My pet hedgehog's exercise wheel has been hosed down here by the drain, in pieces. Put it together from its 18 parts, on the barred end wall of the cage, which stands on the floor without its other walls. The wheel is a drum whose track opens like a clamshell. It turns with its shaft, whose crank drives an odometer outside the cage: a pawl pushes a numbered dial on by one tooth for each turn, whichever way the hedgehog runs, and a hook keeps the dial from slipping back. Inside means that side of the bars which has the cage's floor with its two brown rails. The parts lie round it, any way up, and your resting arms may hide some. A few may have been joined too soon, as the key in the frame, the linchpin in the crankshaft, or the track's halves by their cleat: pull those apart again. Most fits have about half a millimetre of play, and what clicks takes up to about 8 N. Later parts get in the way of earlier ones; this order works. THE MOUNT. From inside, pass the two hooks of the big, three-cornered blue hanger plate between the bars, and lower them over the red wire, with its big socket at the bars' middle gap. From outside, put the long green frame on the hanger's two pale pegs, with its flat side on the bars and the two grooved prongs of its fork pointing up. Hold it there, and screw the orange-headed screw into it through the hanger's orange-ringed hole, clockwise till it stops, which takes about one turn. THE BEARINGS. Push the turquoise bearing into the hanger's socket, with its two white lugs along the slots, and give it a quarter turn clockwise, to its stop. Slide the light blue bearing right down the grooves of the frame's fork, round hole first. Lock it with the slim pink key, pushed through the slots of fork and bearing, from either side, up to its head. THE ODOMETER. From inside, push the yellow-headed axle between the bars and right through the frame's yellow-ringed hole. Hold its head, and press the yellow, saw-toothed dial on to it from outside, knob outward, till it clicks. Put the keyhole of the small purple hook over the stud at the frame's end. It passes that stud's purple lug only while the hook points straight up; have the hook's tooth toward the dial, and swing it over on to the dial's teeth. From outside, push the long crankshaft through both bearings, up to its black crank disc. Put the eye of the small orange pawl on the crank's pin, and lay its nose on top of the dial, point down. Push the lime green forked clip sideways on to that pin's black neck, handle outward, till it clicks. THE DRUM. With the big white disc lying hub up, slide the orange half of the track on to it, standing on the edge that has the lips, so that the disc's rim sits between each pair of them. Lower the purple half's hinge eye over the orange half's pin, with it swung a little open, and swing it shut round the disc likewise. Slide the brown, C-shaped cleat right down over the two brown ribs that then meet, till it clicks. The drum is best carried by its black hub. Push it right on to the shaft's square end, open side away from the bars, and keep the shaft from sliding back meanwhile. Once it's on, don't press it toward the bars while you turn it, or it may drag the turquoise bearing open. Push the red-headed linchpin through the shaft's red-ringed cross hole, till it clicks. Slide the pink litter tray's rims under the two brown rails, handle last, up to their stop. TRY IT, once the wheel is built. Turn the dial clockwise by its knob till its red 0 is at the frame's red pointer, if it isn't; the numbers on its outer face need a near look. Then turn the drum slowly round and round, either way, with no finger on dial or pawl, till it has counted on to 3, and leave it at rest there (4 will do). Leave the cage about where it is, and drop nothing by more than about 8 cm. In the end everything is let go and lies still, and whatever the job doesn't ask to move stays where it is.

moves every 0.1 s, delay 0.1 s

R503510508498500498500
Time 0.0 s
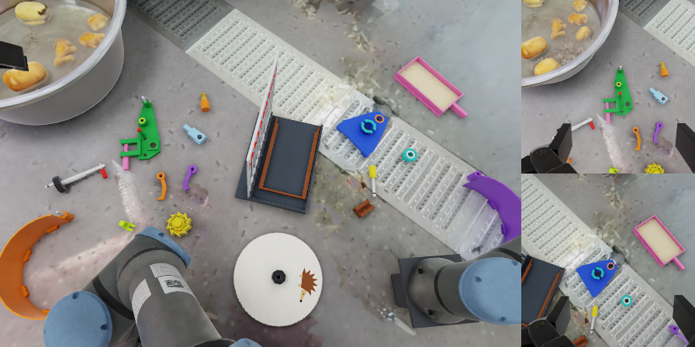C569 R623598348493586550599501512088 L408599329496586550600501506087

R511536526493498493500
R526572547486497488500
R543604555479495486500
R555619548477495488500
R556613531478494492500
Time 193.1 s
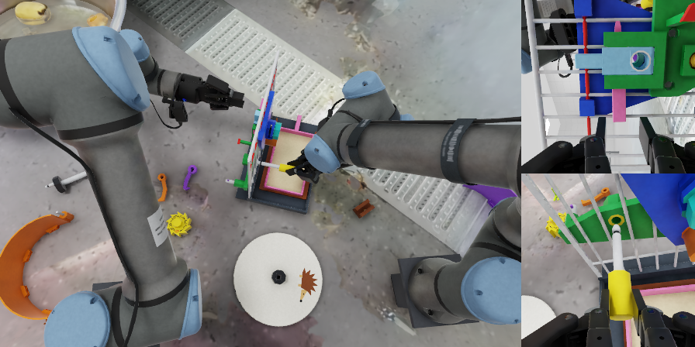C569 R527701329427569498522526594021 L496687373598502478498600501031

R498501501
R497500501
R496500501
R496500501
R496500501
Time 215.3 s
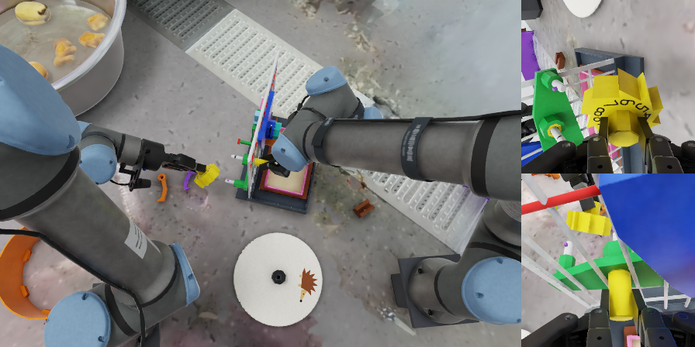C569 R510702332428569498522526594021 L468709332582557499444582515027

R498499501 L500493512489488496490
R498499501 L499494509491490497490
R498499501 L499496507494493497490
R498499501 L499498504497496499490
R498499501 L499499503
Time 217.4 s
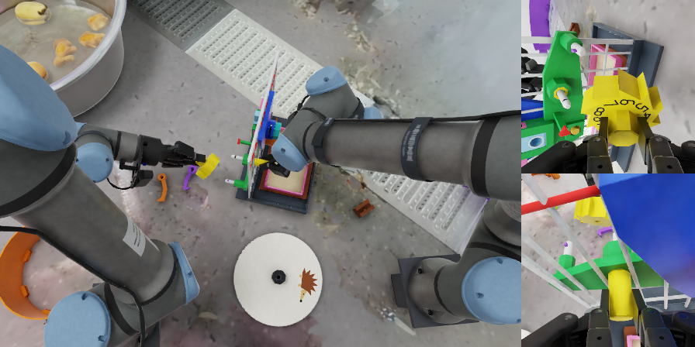C569 R510702332428569498522526594021 L468707336585552505448585493027

R498499501 L516494506478482488490
R498499501 L518492507474480486490
R498499501 L517492507472479485490
R498499501 L515492507474482485490
R498499501 L512494506478485488490
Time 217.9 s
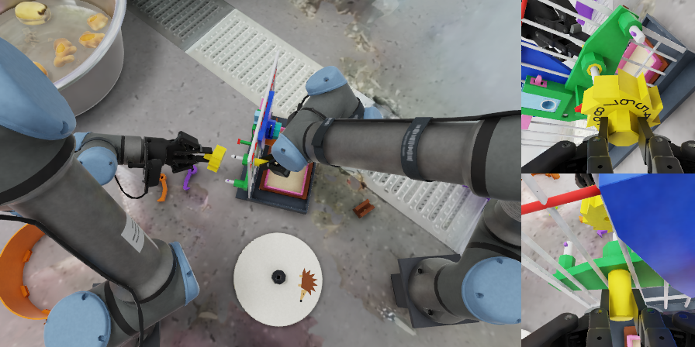C569 R510702332428569498522526594021 L475703340592537515475583449027

R498499501 L507496504485491492490
R498499501 L504498501492496496490
R498499501 L502500499
R498499501
R498499501
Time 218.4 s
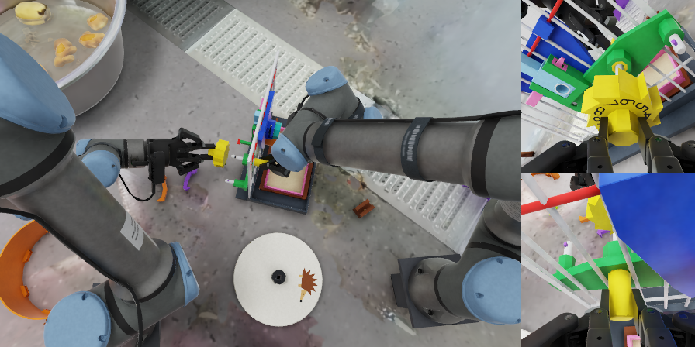C569 R510702332428569498522526594021 L476702341593532518486577438027

R498499501
R498499501
R498499501
R498499501
R498499501
R498499501
R498499501
R498499501
R498499501
R498499501
R498499501 L503500499
R498499501 L505500499
R498499501 L507500499
R498499501 L506500499
R498499501 L505500499
R498499501 L504499499
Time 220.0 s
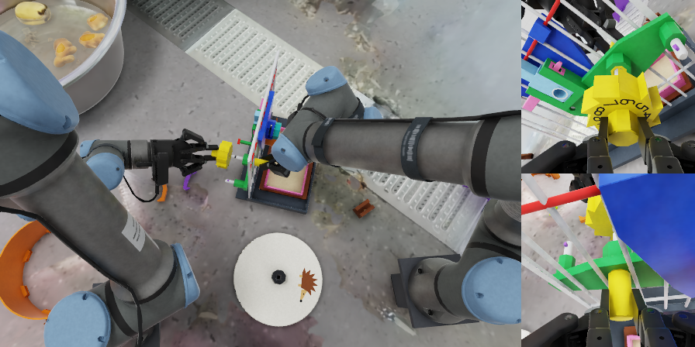C569 R510702332428569498522526594021 L479702340593532518486577437027

R498499501 L504499500
R498499501 L504500499
R498499501 L503500500
R498499501 L503500499
R498499501 L503499500
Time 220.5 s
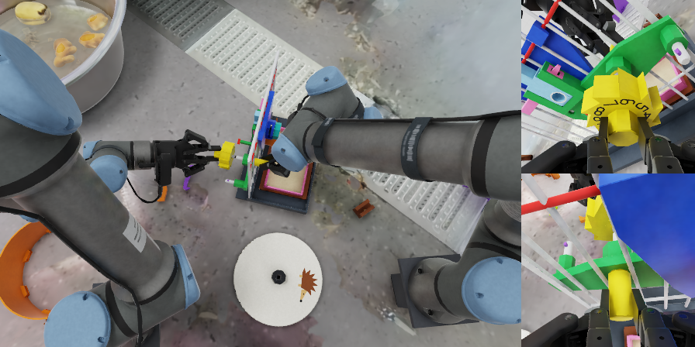C569 R510702332428569498522526594021 L481702340593532518486577437027

R498499501 L504500500
R498499501 L505500499
R498499501 L506500499
R498499501 L507500498
R498499501 L505500499
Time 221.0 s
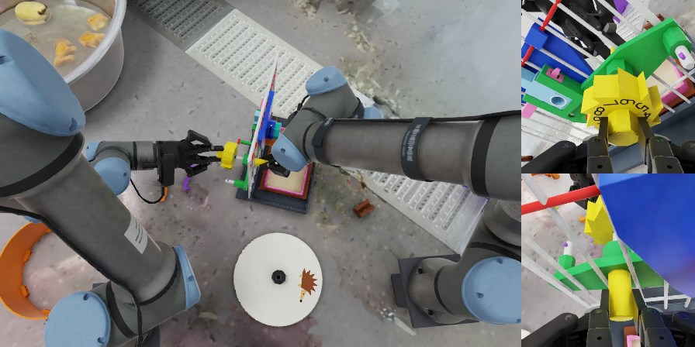C569 R510702332428569498522526594021 L483702339593532518486577437027

R498499501 L504500499
R498499501 L504500499
R498499501 L505500498
R498499501 L505500499
R498499501 L504500499
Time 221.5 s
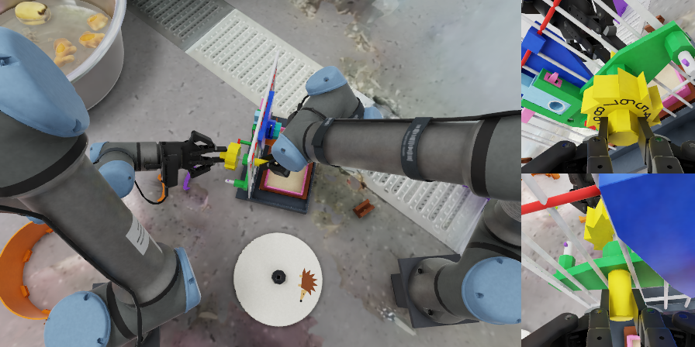C569 R510702332428569498522526594021 L485702339593532518486577438027

R498499501 L504500499
R498499501 L503500499
R498499501 L502500499
R498499501 L502500499
R498499501 L502500499
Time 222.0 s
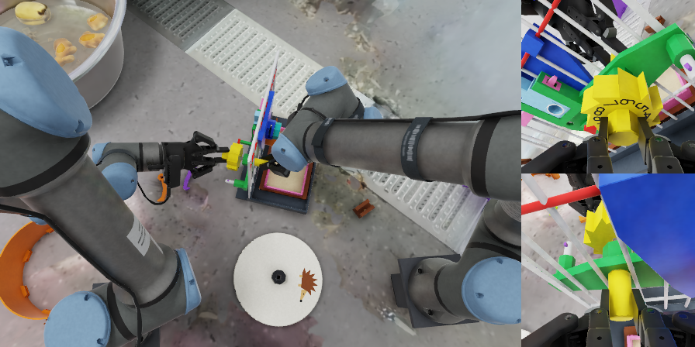C569 R510702332428569498522526594021 L486702339593532518486577438027

R498499501 L503500499
R498499501 L503500499
R498499501 L503500499
R498499501 L502500499
R498499501 L503500499
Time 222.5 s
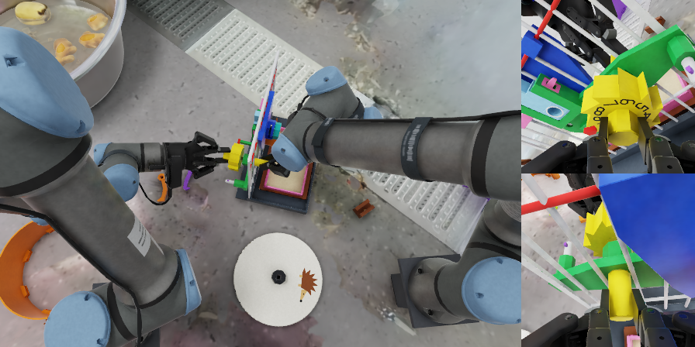C569 R510702332428569498522526594021 L487702338593532518486577438027

R498499501 L503500499
R498499501 L503500499
R498499501 L502500499
R498499501 L503500499
R498499501 L503500499
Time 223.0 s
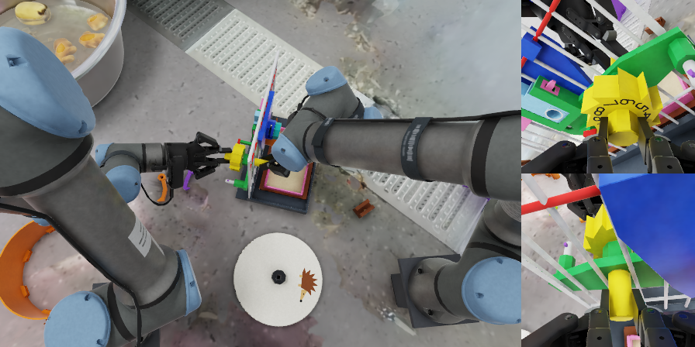C569 R510702332428569498522526594021 L488702338593532518486577438027

R498499501
R498499501
R498499501
R498499501
R498499501
R498499501
R498499501
R498499501
R498499501
R498499501
R498499501
R498499501
R498499501
R497499501
R496499501
R496499501
R496499501
R496499501
R496499501
R497499501
R498499501
R499499501 L500500500
R499499501501500501515 L500500500500500500515
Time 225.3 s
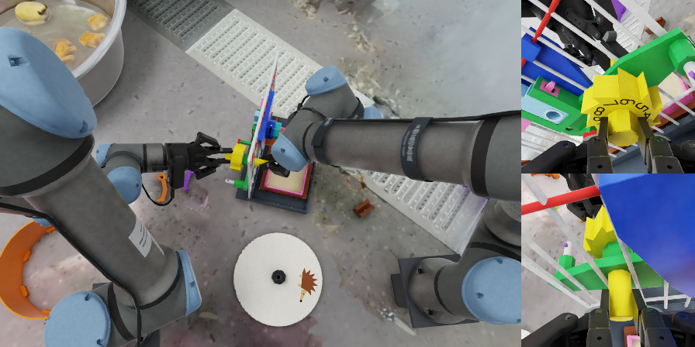C569 R510702332428569498522526594021 L488702338593532518486577438027

R499499501501500501515 L500500500500500500515
R499499501501500500515 L500500500500500500515
R500499499500500500510 L500500500500500500508
hold
hold
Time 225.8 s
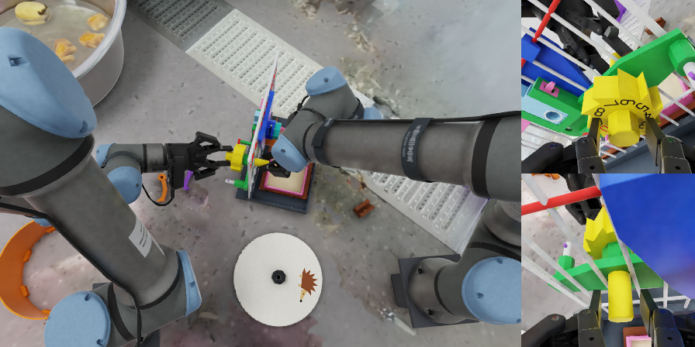C569 R510701332427569498522526594036 L488702338593532518486577437042

hold
hold
R511489501
R532469501
R542461501
R529474500
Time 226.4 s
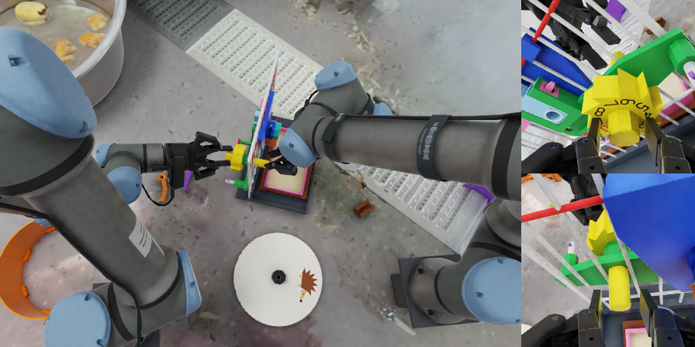C569 R518693333427569498522526594036 L488702338593532518486577438042

R509493500
hold
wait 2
L490501504507503508500
L470502515518509522500
L459501521523511529500
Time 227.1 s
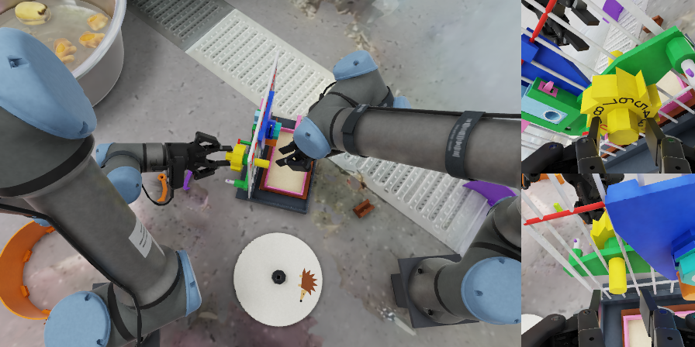C569 R521691333427569498522526594036 L485702339590539517476580444042

L470500516515507520500
L489500505505502507500
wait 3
L500502499500501501500
L500510495501504505500
L499521490501509512500
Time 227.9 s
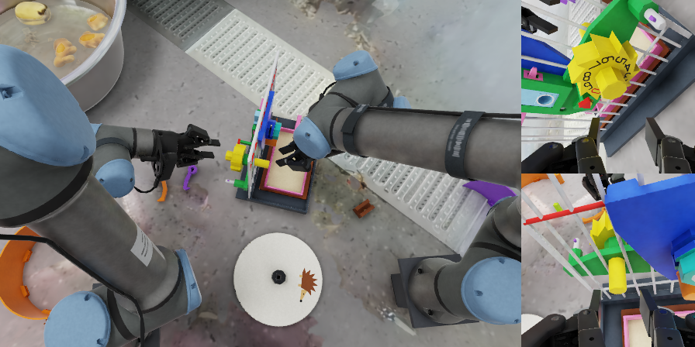C569 R521691333427569498522526594036 L478703343583554516457580458042

L497532486502513518500
L492539484502517523500
L486543485503519527500
L480542488504520530500
L474539493505520532500
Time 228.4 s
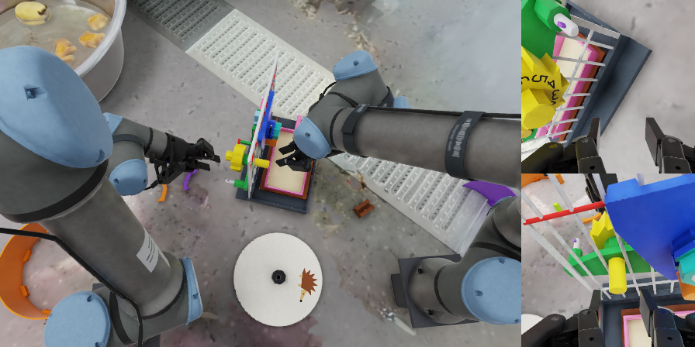C569 R521691333427569498522526594036 L473720336560580500423558476042

L469533499506519532500
L467526506507518532500
L468518510508516530500
L471511513507514527500
L475505513506511522500
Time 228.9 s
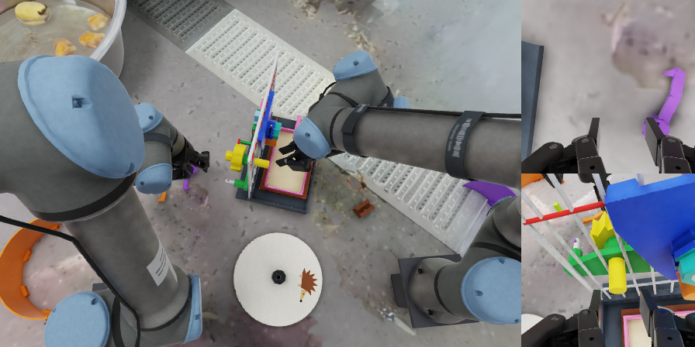C569 R521691333427569498522526594036 L459731338516599499401516503042

L481501512505508517500
L489500508504505510500
L495500504502502505500
hold
hold
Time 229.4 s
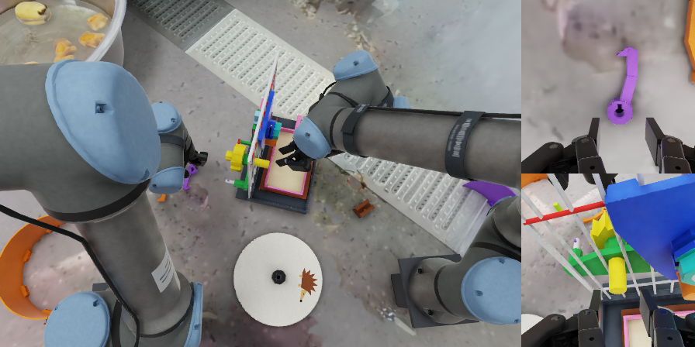C569 R521691333427569498522526594036 L453731342500600503401499511042

hold
hold
L501506500500500500509
L501512501500500500509
L501516501500500500509
L500516501
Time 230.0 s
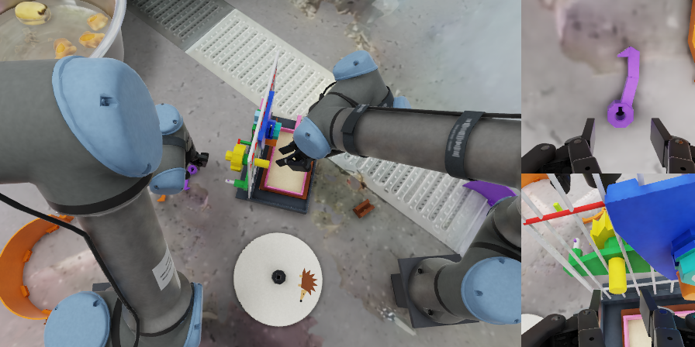C569 R521691333427569498522526594036 L454735342500600503401499511051

L500514501
L500512501
L500511501
L500511500
L500511500
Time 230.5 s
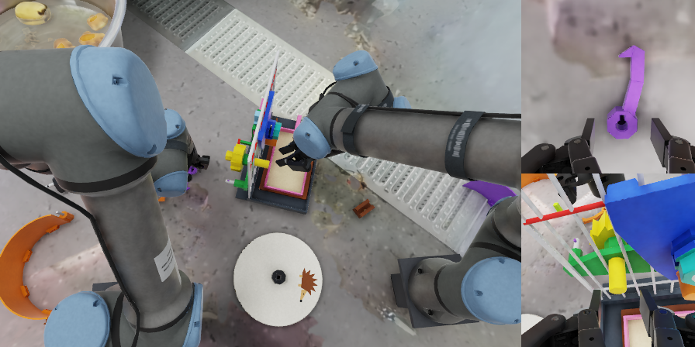C569 R521691333427569498522526594036 L454740342500600503401499511051

L500510500
L500507501
L500503501
hold
L500500500500501500460
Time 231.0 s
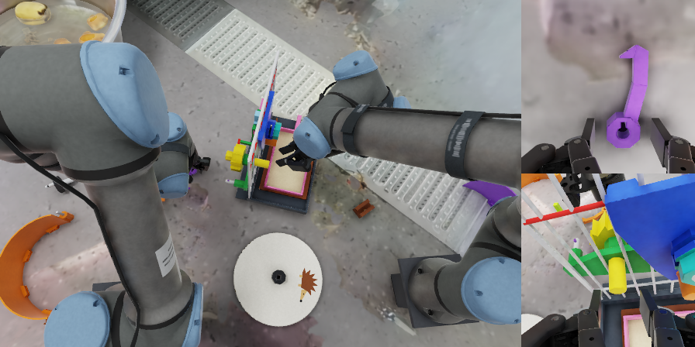C569 R521691333427569498522526594036 L454743342500600503401499511051

L500500500500501500460
L500500500500500500460
L500500500500500500466
L500500500500500500472
L500500500500500500472
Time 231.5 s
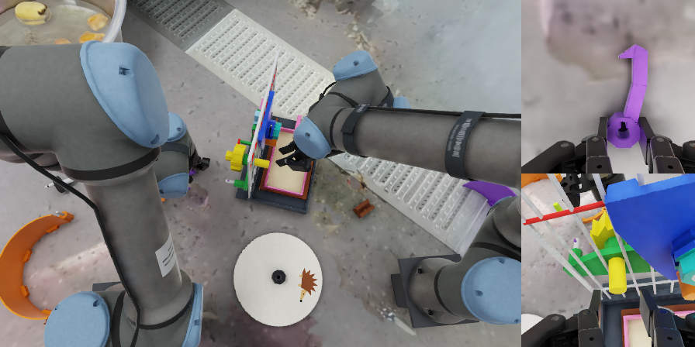C569 R521691333427569498522526594036 L454743342500600503401499512028

L500500500500500500472
hold
hold
hold
hold
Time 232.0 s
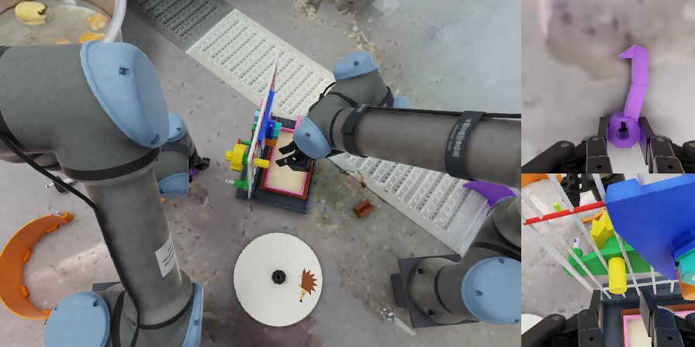C569 R521691333427569498522526594036 L454743342500600503401499512028

L500495500
L500490500
L500485500
L500485499
L500485499
L500486500
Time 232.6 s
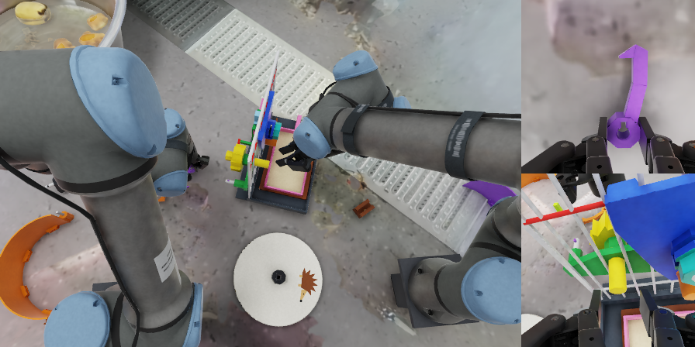C569 R521691333427569498522526594036 L454738342500600503401499512028

L500491500
L500496500
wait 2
L501500499499499499490
L503501496496497496490
L505502492491495492490
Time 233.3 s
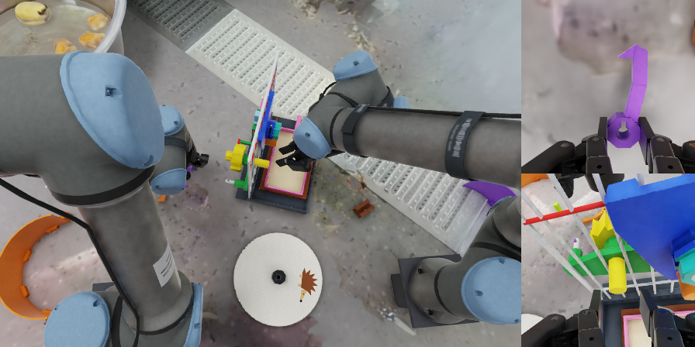C569 R521691333427569498522526594036 L454736341501600501401501511028

L507502489487492488490
L510499487484489485490
L512493486482486482490
L514486487480484481490
L514480489480483480490
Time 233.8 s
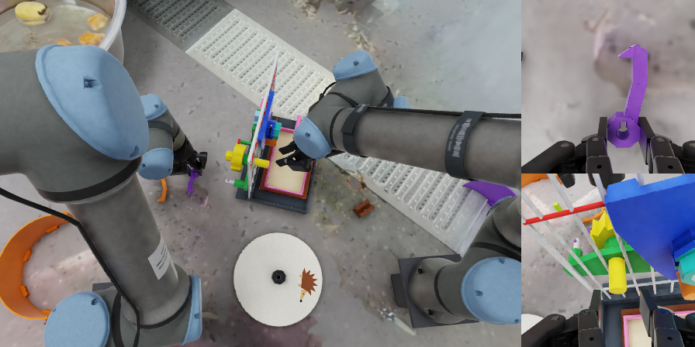C569 R521691333427569498522526594036 L459735335527594479404525490028

L514475492481483481490
L512472496483483482490
L510472499485485485490
L507476501489488489490
L503484502493492493490
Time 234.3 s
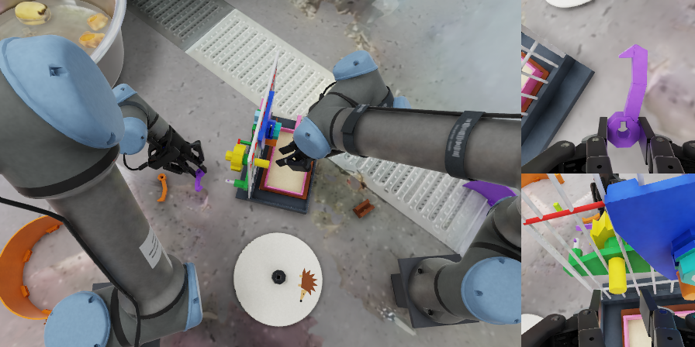C569 R521691333427569498522526594036 L465723333556576467419542459028

L501492502497496497490
L500498502
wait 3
L502500497498499499490
L507500490493496495490
L513497480485492490490
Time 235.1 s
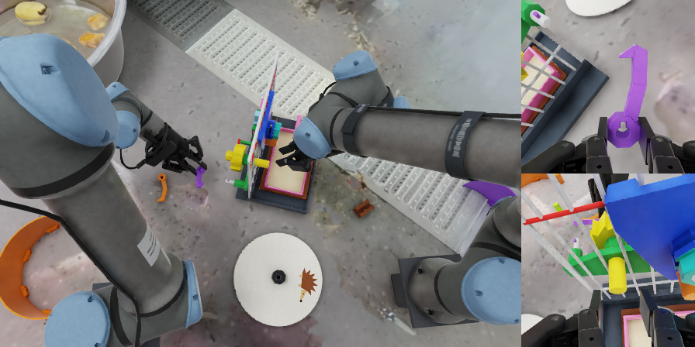C569 R521691333427569498522526594036 L466721332561572466423543454028

L519493472477488485490
L523487471471484482490
L525481474467481480490
L524476481465479480490
L520473489465479481490
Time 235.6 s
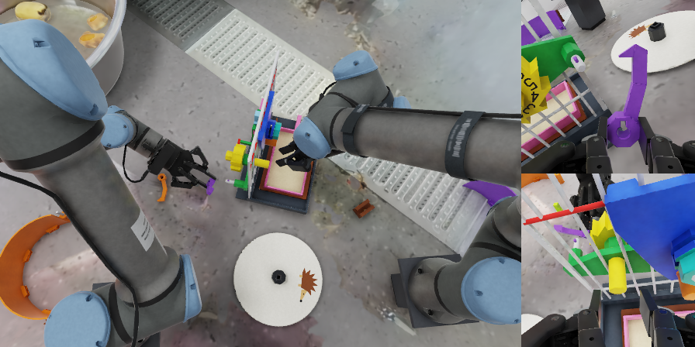C569 R521691333427569498522526594036 L476715320585534461450533420028

L516474497467481483490
L510476503471483486490
L506482505477487489490
L503489505485491493490
L501496502493496497490
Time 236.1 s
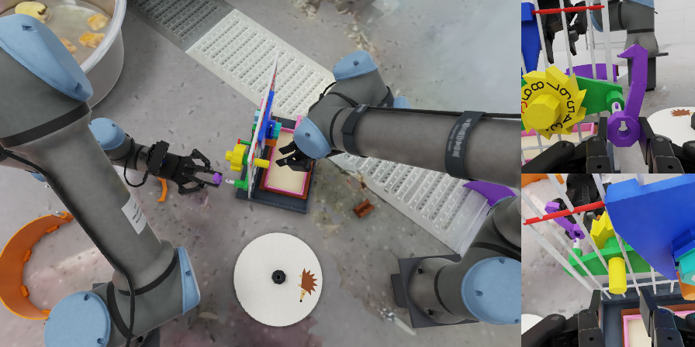C569 R521691333427569498522526594036 L481705321597500476476503403028

hold
hold
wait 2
L502499500
L504500499
L505500499500501500490
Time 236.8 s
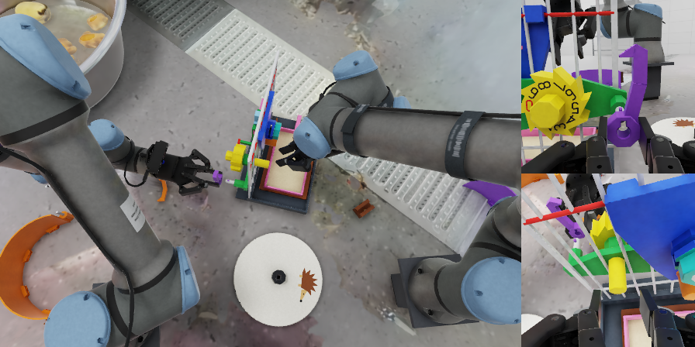C569 R521691333427569498522526594036 L482705321597500477477502403028

L505500499
L504500499
L504500499
L504500499
L504500499
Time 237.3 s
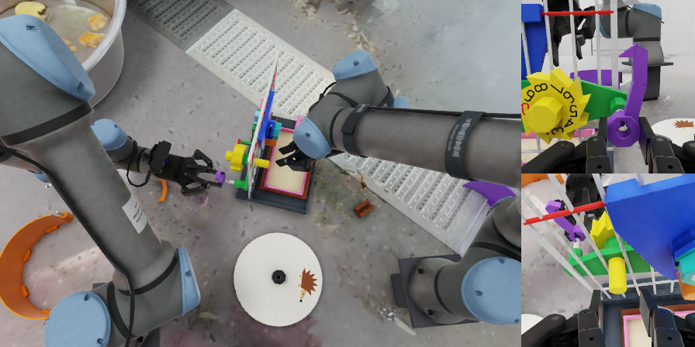C569 R521691333427569498522526594036 L484705320597500476476502403028

L504500499
L504500499
L504500499
L504500499
L504500499
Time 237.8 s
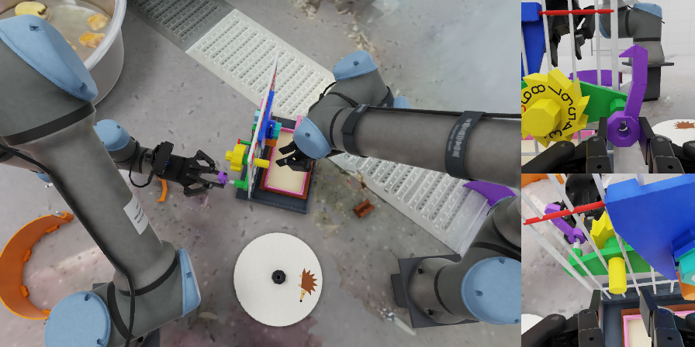C569 R521691333427569498522526594036 L485705320597500476476502403028

L504500499
L504500499
L505500499
L505500499
L505500499
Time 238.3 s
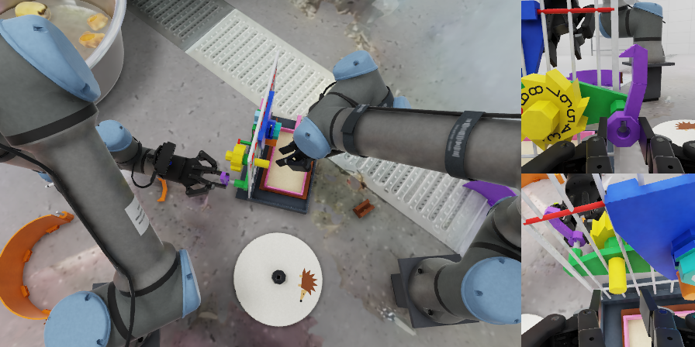C569 R521691333427569498522526594036 L487705320597500476476502403028

L504500499
L504500499
L503500499
L503500499
L503500499
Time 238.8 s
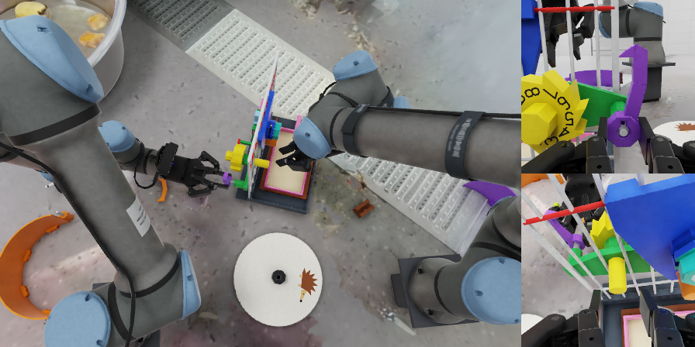C569 R521691333427569498522526594036 L488705319597500476476502403028

L503500499
L503500499
L503500499
L502500499
L502500499
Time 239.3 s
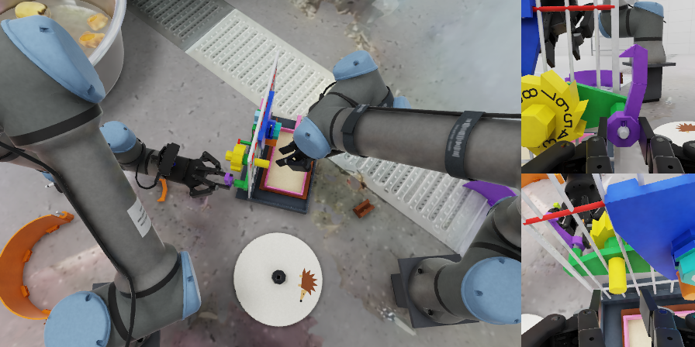C569 R521691333427569498522526594036 L489705319597500476476502403028

L503500499
L503500499
L503500499
L502500499
L502500499
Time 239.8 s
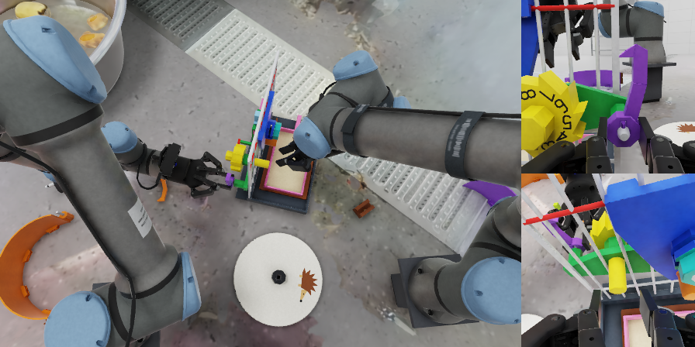C569 R521691333427569498522526594036 L490705319597500476476502403028

L502500499
L503500499
L502500499
hold
hold
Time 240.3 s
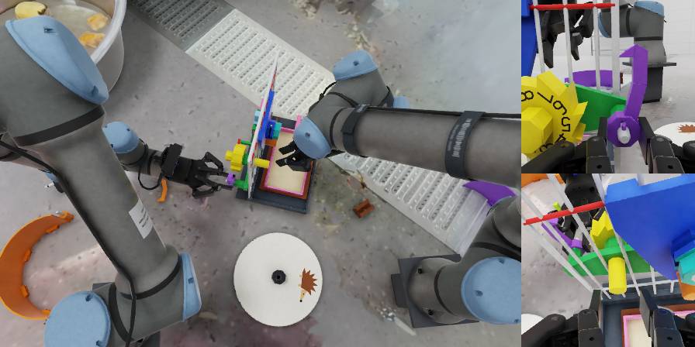C569 R521691333427569498522526594036 L491705319597500476476502403028

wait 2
L500500500496501501490
L500500500492501502490
L500500500489501503490
L500500499489500503490
L500500499489500503490
L500500499489500503490
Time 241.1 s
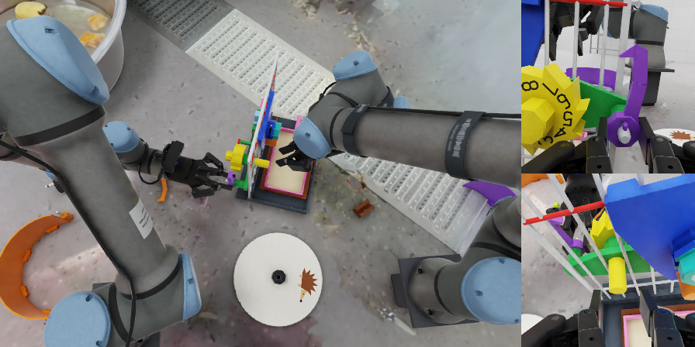C569 R521691333427569498522526594036 L491705319597500476476487404028

L500500500489500503490
L500500500489500503490
L500500500489500503490
L500500499489500502490
L500500499489500502490
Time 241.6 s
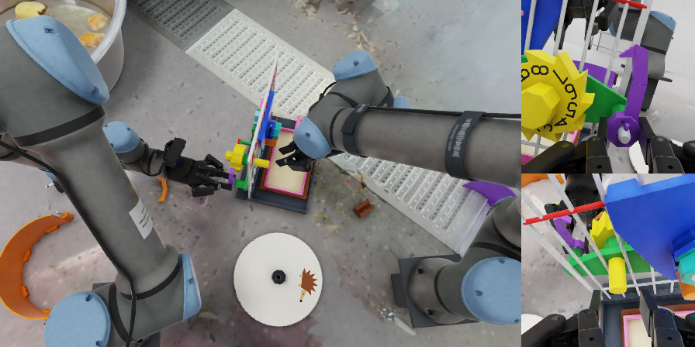C569 R521691333427569498522526594036 L490705319597500476477470407028

L500499499489500502490
L500500499489500503490
L500500499489500503490
L500500499489500503490
L500499500489500502490
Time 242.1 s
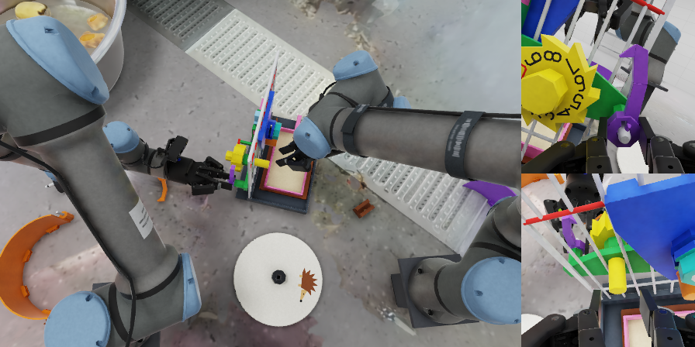C569 R521691333427569498522526594036 L491705319597500476478454414028

L500500500489500502490
L500500499489500502490
L500500499492500502490
L500500499496500501490
hold
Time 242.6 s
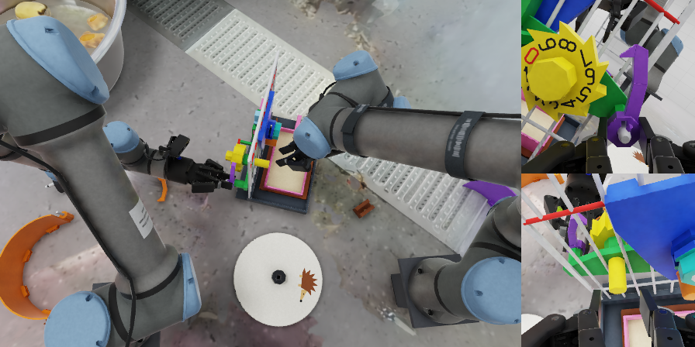C569 R521691333427569498522526594036 L491704319597499476480443420028

hold
hold
L500500500500500500515
L500500500500500500515
L500500500500500500515
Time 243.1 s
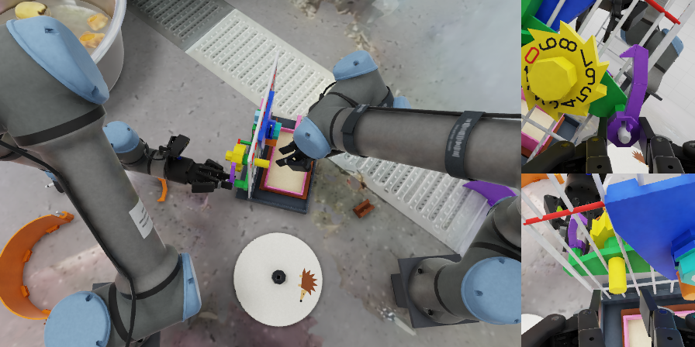C569 R521691333427569498522526594036 L491704319597499476480443421034

L500500500500500500509
hold
hold
L493501505502499500500
L475505518506496502500
L445511535512492505500
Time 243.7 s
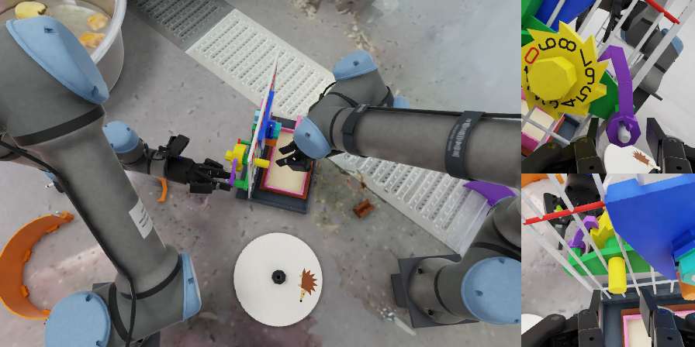C569 R521691333427569498522526594036 L488705320597500477481445419043

L414517549518487510500
L384520554521484514500
L359522551523481518500
L401514531514488513500
L391514520514487515500
